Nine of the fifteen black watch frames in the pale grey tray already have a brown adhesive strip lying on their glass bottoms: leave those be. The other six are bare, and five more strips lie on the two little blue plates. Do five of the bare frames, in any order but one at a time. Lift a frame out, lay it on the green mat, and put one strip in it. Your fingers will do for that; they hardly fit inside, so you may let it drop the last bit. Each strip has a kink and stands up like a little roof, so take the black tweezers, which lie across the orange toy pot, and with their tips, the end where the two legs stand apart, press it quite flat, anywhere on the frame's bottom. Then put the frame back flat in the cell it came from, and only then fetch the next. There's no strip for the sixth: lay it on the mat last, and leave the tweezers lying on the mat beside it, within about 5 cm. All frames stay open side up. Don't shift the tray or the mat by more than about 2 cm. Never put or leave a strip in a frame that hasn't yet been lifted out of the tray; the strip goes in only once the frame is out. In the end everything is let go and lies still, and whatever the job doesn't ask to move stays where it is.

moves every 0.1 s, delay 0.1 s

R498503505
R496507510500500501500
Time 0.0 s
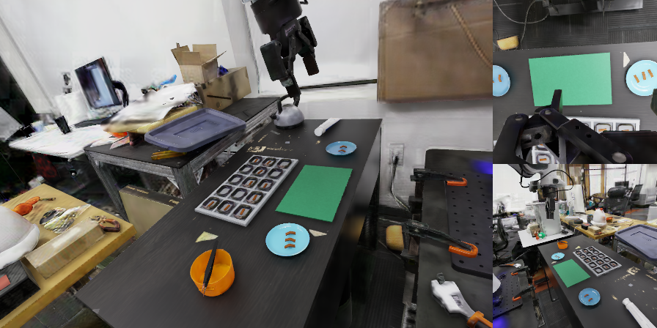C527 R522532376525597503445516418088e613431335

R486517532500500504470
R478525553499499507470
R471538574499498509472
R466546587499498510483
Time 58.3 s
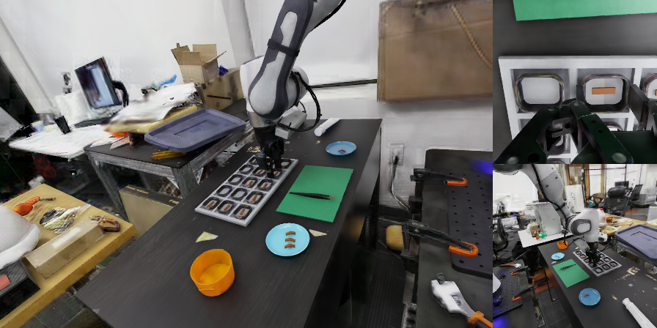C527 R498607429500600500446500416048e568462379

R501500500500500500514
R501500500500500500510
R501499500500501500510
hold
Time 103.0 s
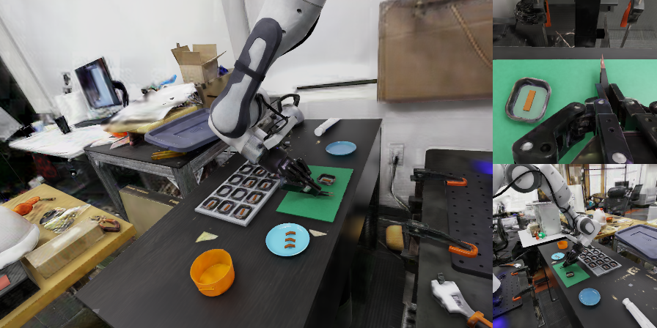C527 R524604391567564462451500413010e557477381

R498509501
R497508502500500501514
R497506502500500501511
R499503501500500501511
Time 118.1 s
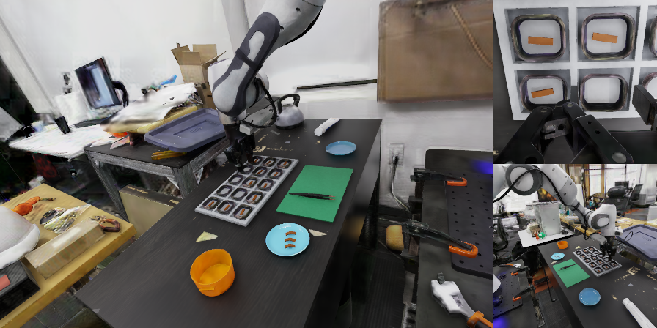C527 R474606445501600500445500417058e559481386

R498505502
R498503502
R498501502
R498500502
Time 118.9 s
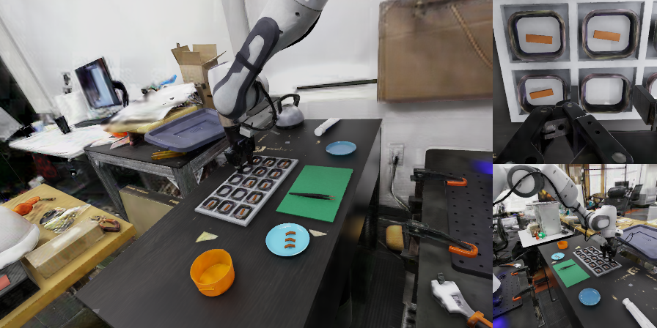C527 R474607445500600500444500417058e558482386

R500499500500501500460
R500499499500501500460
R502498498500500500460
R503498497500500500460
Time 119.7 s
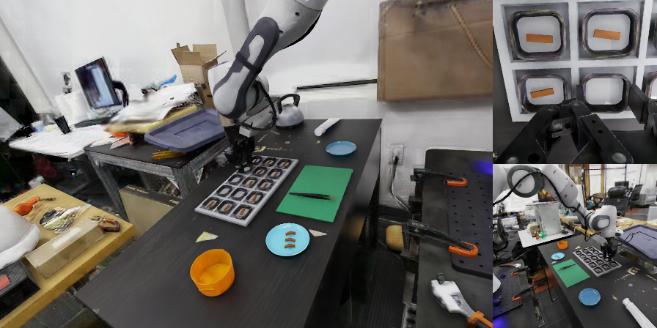C527 R473606446500600500444500417048e559480386

R547467469499471499490
R568473456499458499490
R587481444499448499490
R598486437500442500490
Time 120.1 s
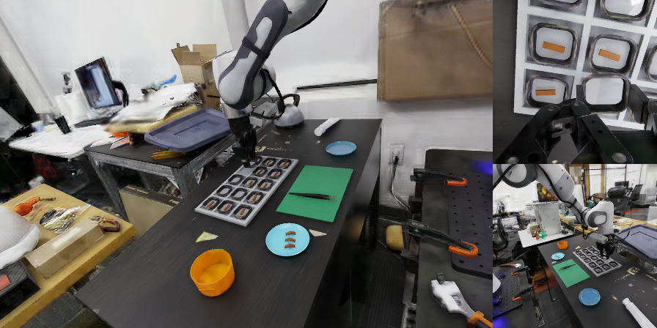C527 R484601440500600500473500404048e566470384

R602487433500440500490
R604487431500438500490
R603486431501438500490
R601487433502439500490
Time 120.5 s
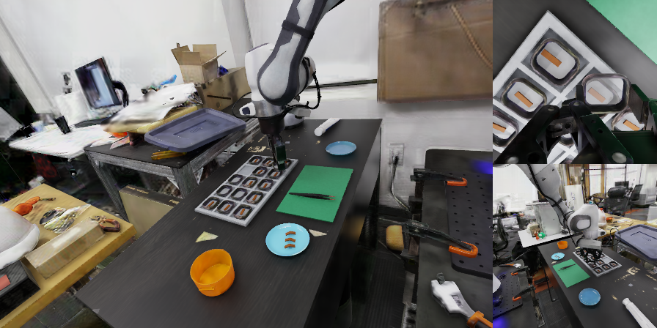C527 R506601427500600498524498403048e579456382

R587493442502448500490
R573498452502457500490
R549506467502471500490
R530511478502482500490
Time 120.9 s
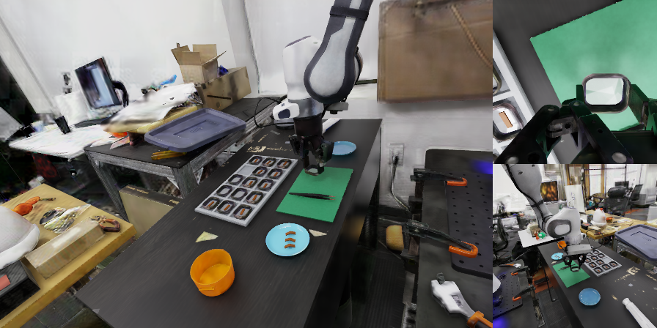C527 R530602412501600498569498427048e589447377

R516512487502490501490
R509511492501493501490
R506509493501495501490
R504507493501496500490
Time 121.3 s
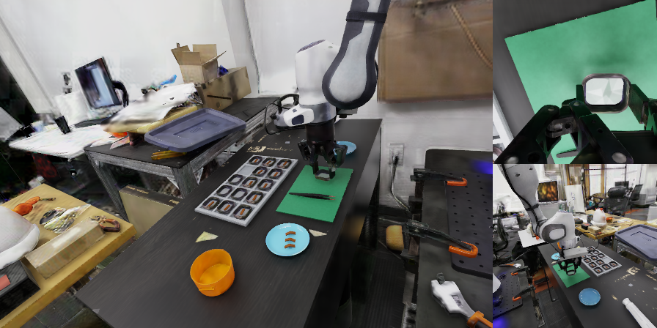C527 R533606410501600499573499431048e590447378

R503505494501497500490
R503503494
R502501495
R502500496
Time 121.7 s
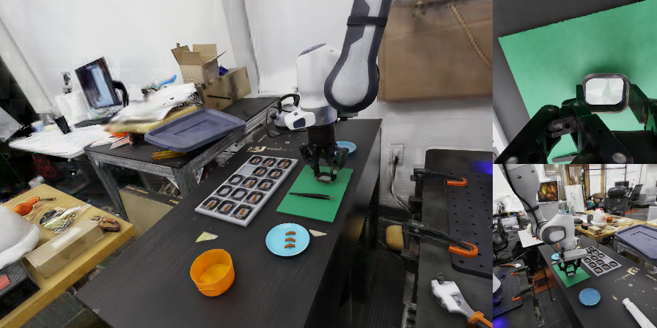C527 R534607410501600499574499432048e589448378

R502500496
R502500496
R502500496
R502500495
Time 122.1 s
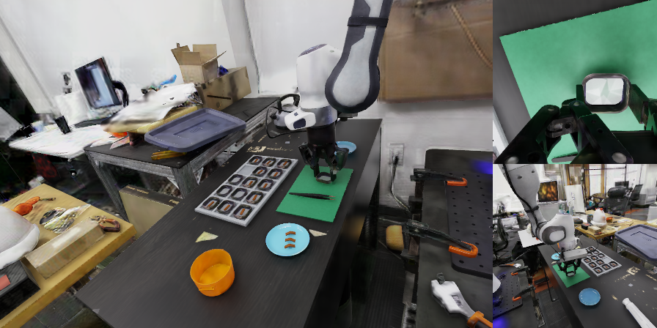C527 R534607410501600500574499433048e589448378

R502500496
R502499498
R502498499
R501498501
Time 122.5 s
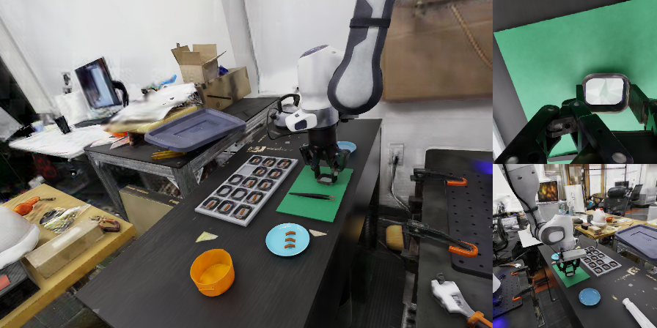C527 R534608408501600500575499433048e588448378

R501498501
R501498501
R501498501
R501498501
R501498501
R501498500
R501498500
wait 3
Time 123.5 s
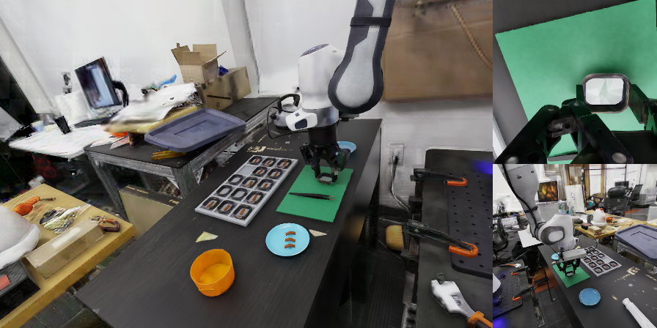C527 R534607409500600500575500433048e589448378

hold
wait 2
R500500500500500500518
R500501500500500500518
R500500500500500500518
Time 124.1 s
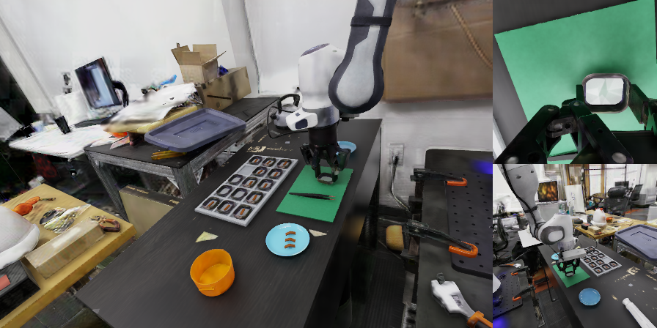C527 R534607409500600500575500433054e589448378

R500500500500500500511
R501499499
R503499497
R502492497
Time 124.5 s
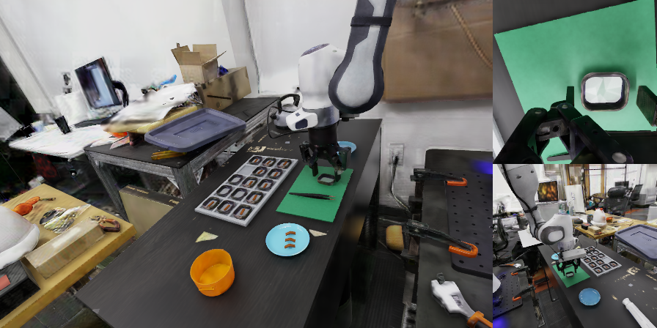C527 R534607409501600500575500433065e589447377

R502485498
R495474491500497500500
R491465483499495500500
R478468462499488499473
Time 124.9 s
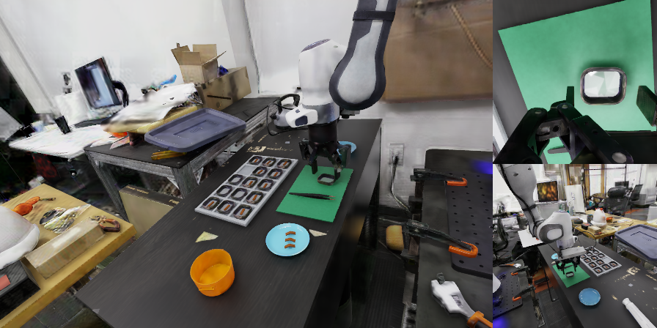C527 R533602407499600501575501434065e590445374

R468475445499482499473
R460485429499478499476
R455493422499476498487
R452497420499475498500
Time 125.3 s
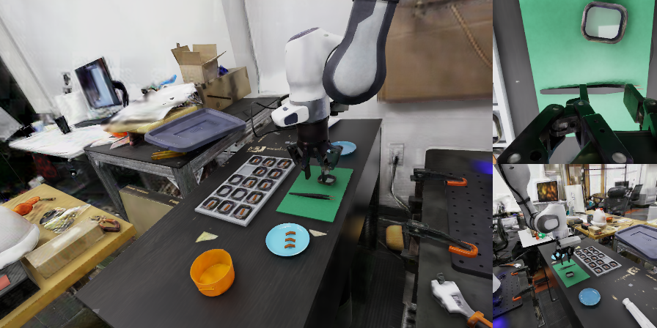C527 R521596389499600501587501450039e589441366

R450498422499476498500
R450499428499477498500
R449501434499479498500
R458508451499484499500
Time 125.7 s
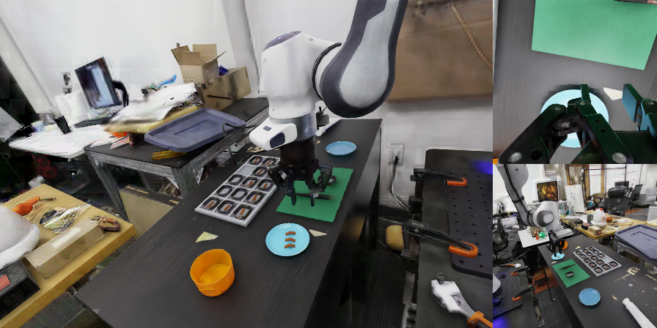C527 R510595368499600501595501470039e584441361

R468514466498489499500
R480521483498494498500
R487525494498498498500
R490525500498500498500
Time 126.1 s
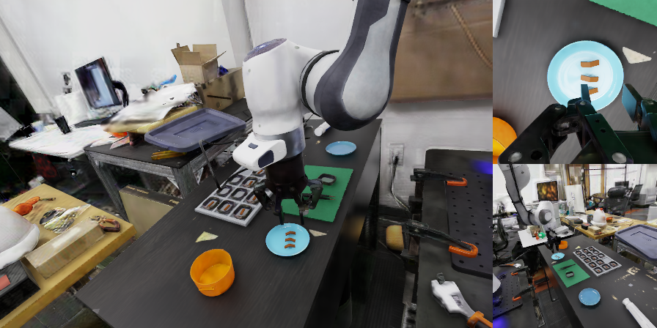C527 R503597357499600502598501482039e579444361

R490522499
R489516498
R488511497
R488508497
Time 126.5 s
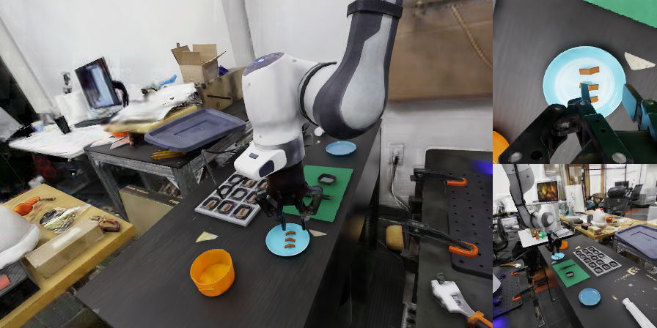C527 R504601358501600501598500482039e576446363

R489507497
R489506497
R491506497
R494505498
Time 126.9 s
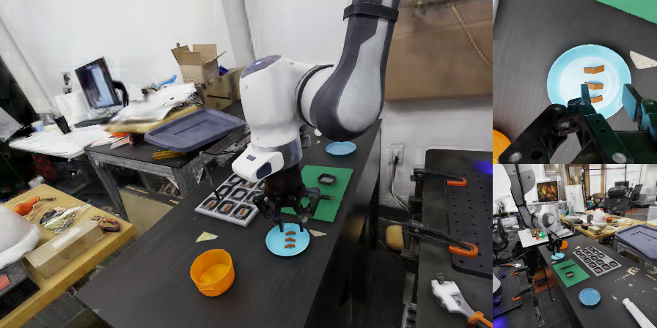C527 R502601357500600501598500482039e575447364

R497504499
R499502500
hold
hold
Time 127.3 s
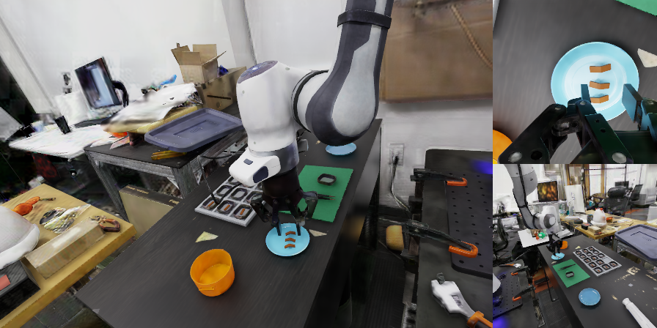C527 R501603357501600500598499482039e573449365

R500498500
R501498500
R501498500
R501498500
R501498500
R501498500
R501498500
R501498501
R501498501
R501498501
R501498500
R502498500
R502499500
R502499500
R503500499
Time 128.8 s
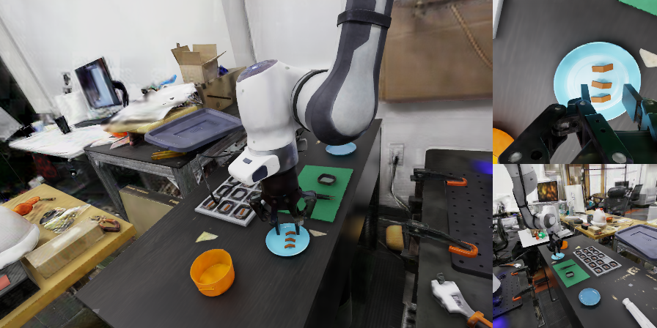C527 R500602357500600500598500482039e573449365

R503500499
R502500499
hold
hold
hold
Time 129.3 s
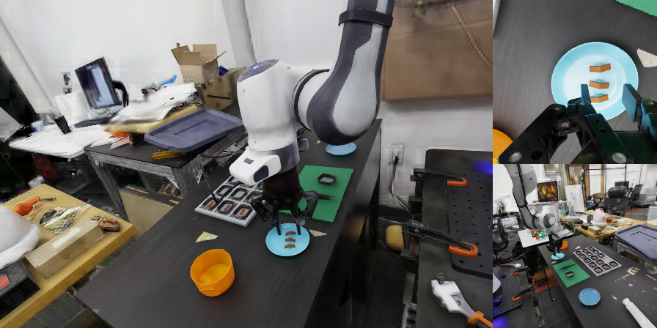C527 R501602357500600500598500482039e574449364

R498503501500501500500
R496506502500503500500
R496510502
R496513502
R495516501
R495518500
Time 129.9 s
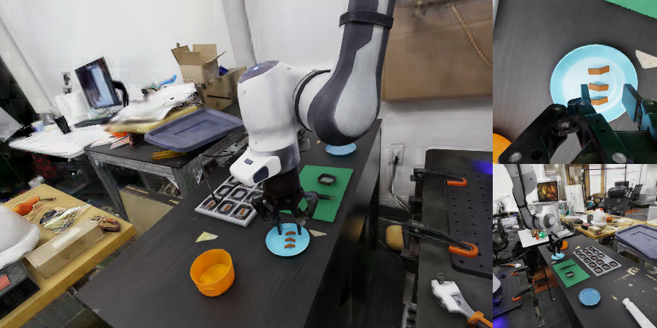C527 R501603357500600501598500479039e573449364

R494519500
R493519500
R493517500
R492515500
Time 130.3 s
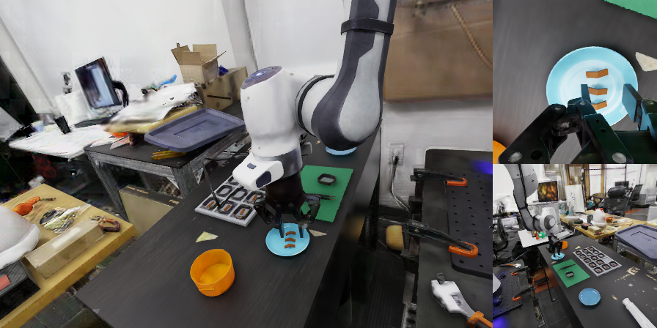C527 R502606357501600501598500479039e572450364

R492512501
R492511501
R492510501
R492510501
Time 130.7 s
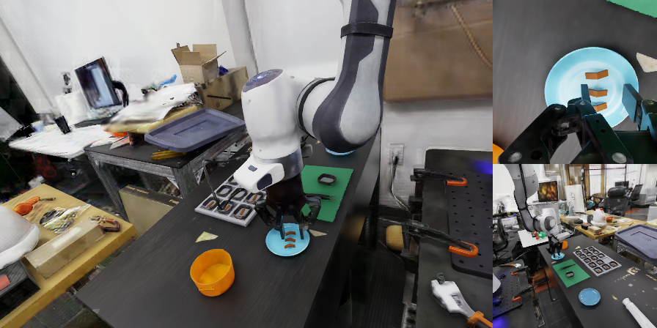C527 R502606357501600501598500479039e571451365

R493509500
R495507500
R497504500499500500461
R498501500500500500461
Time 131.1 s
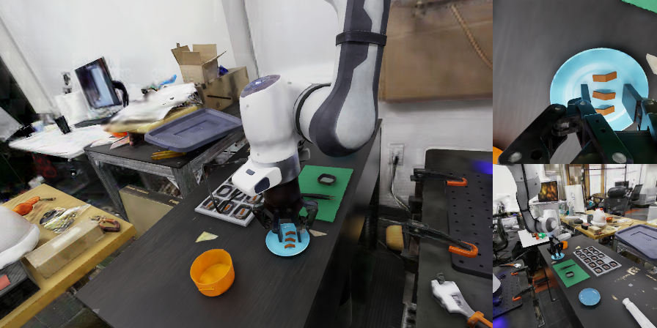C527 R500609357500600500598500479037e569452366

R501498500500500500464
R504498499500500499474
R505491499500500499477
R505484499500500499477
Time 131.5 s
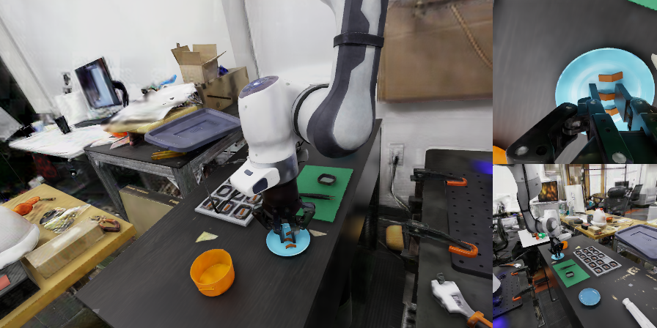C527 R500609357500600500598500479022e569453366

R511470508500502499477
R517457518500505499490
R535456543501510499490
R553460562502515498490
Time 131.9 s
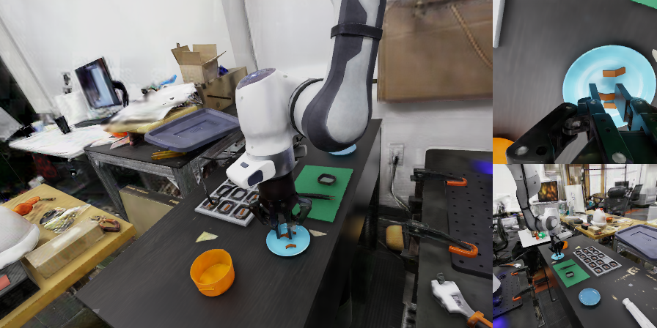C527 R498604359498600498597501475022e572451367

R568472574502518497490
R574481577501520497490
R574487575500521497490
R571490574500521498490
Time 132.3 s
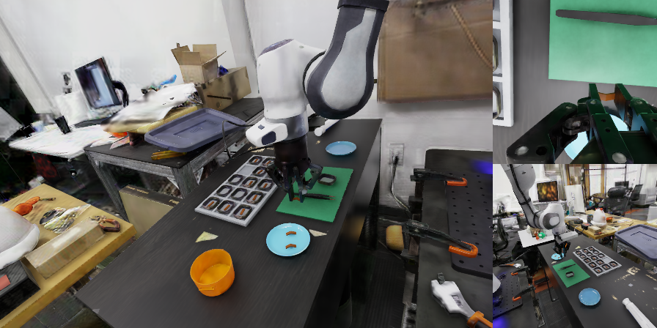C527 R512598382499600500590501456022e584444368

R564492568500520499490
R558493562500518500490
R543499541500513500490
R531504524500508500490
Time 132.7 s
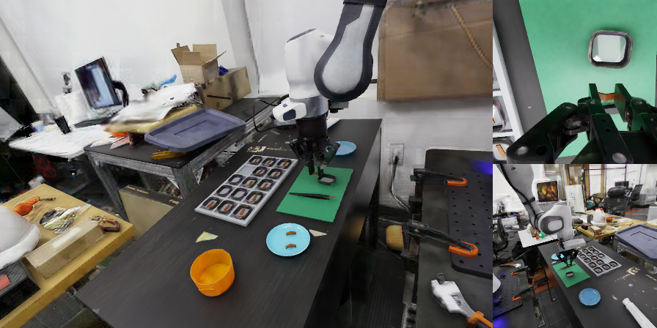C527 R528598405500600500578500437022e591443372

R518511507500503500490
R510517497
R506518493
R505517493
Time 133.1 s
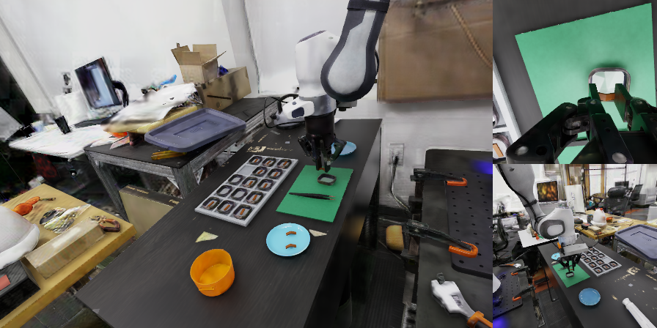C527 R533602411500600500575500433022e592445375

R503510495
R503504497
R502499499
R502497499
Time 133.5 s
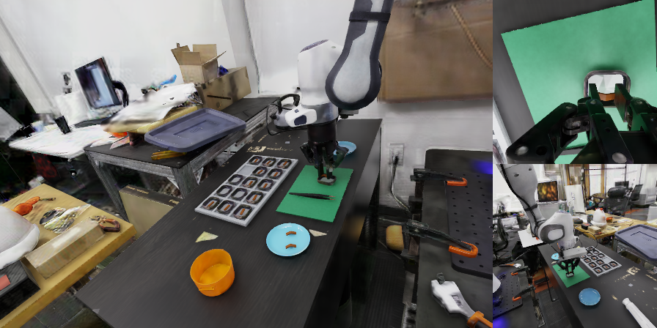C527 R534605409500600499575500433022e590447377

R502497499
R503497499
R503497499
R503497499
R503497499
R503497499
R503497499
R503497499
R503498499
R503498499
R503499499
R502499499
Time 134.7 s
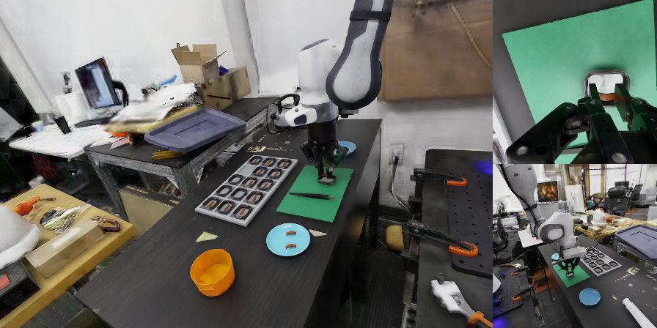C527 R534605409500600500575500433022e590446377

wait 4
R500502501
R500503502500498500490
R500504502
R500505501
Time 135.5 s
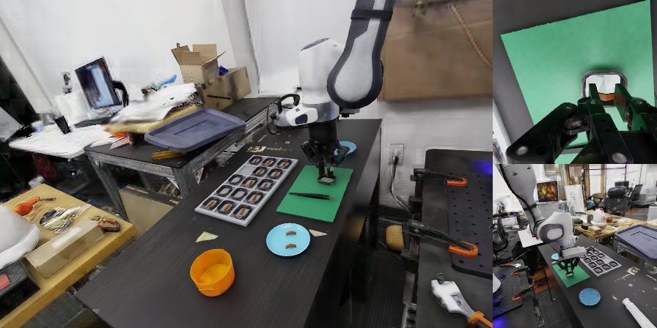C527 R534604409500600500575500434022e591446376

R499505501
R498505500
R498504500499499500514
R497504500499499500507
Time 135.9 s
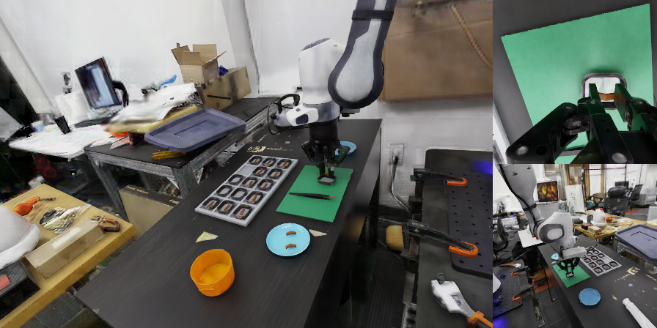C527 R535604410500600501575500434022e591446376

R497503500499499500507
R497503500
R497497500
R497491500
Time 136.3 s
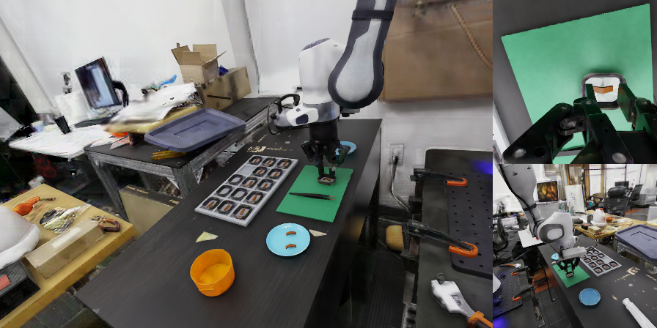C527 R535604410500600501575500434029e591446376

R496481497502505497500
R495471496504510495500
R493472491508521489500
R492476490509520489500
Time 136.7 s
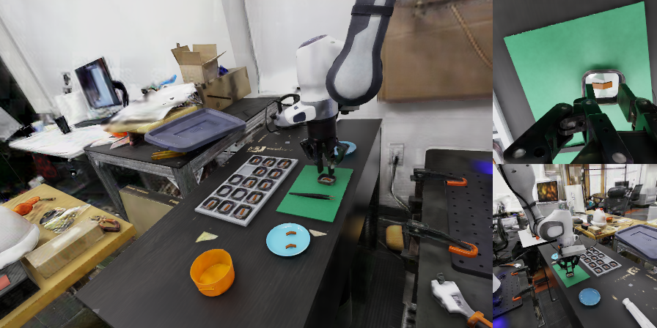C527 R534600409504600503569499428029e590444372

R490482487513528484500
R489489487514537477500
R487493486515545471500
R481496485512548468500
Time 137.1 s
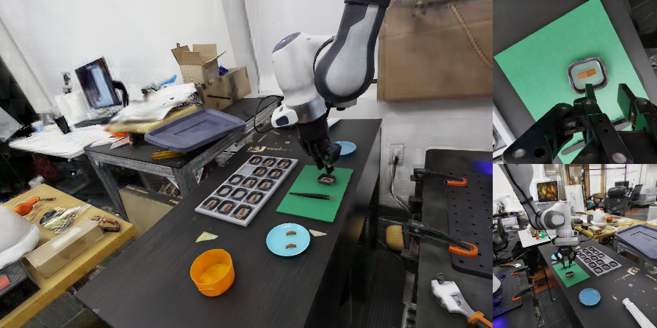C527 R533595403528596510541498409029e584444366

R476502483509550466500
R475510481502552465500
R475515480497552465500
R475518481492549468500
